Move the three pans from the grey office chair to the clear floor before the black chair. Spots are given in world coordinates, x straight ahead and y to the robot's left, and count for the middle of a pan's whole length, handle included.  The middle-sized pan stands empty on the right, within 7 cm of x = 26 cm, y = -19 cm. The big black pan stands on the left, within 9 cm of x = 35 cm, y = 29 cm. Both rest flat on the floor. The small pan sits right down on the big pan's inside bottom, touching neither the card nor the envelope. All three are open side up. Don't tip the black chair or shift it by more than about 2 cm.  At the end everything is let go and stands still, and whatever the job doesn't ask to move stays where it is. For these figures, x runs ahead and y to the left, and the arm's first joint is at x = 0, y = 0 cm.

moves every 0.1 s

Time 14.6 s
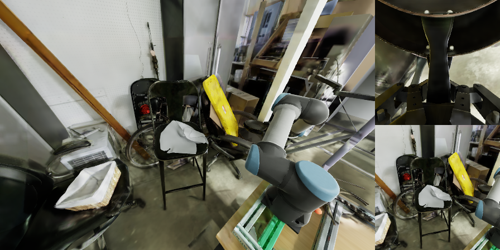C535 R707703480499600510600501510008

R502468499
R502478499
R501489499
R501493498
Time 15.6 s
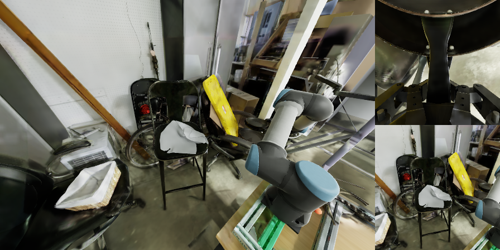C535 R707696480498600510600501509008

hold
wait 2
R496499497500501500492
R492497494500502500492
R482493486501506499492
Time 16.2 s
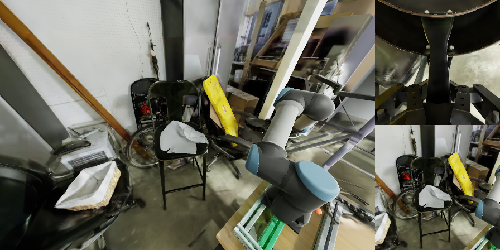C535 R705695478498600510600501507008

R474489481501509499492
R460484471500513499492
R452482465500515500492
R443480458500518500492
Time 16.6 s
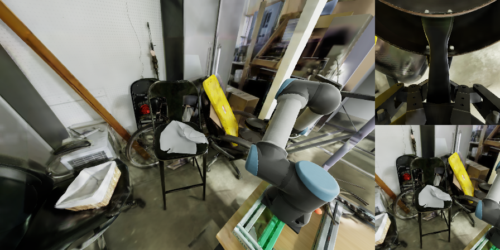C535 R691690466500600510600501490008

R442479457500519500492
R440479456500519499492
R440479456500518499492
R439481456500518499492
